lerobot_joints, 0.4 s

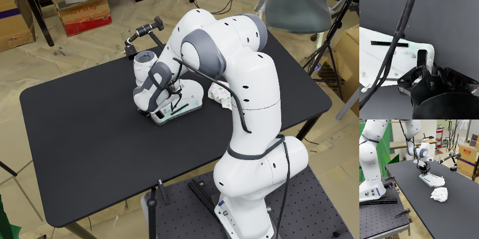R joints 2 32 15 -128 -16 157 9, 491 181 14, -4 1 -100, -35 94 2, 22. Camera -218 303 1100, 50 -18 -85, -33 -94 0
{"j1.pos": 2.3, "j2.pos": 32.3, "j3.pos": 15.2, "j4.pos": -128.2, "j5.pos": -16.3, "j6.pos": 156.8, "j7.pos": 9.5, "grip.pos": 26}

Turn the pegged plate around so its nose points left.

{"j1.pos": -7.1, "j2.pos": 25.4, "j3.pos": 20.5, "j4.pos": -137.7, "j5.pos": -23.1, "j6.pos": 160.0, "j7.pos": -16.9, "grip.pos": 0}
